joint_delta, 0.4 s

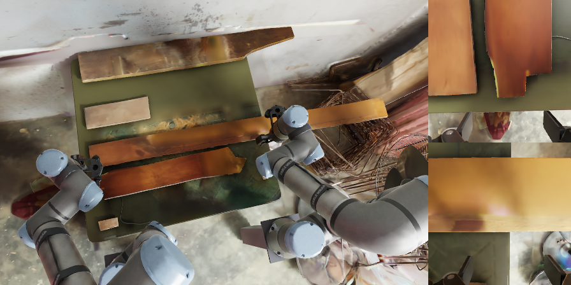R joints -75 -93 -138 -40 90 15, 390 -340 37, -1 0 -100, -1 -100 0, 88. L joints -54 -83 -137 -50 90 127, 362 404 89, 1 1 -100, -100 2 -1, 88. Camera 120 86 1239, 25 -15 -96, -20 -97 10

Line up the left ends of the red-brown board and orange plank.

R500500499501500501500 L476498499497500430499
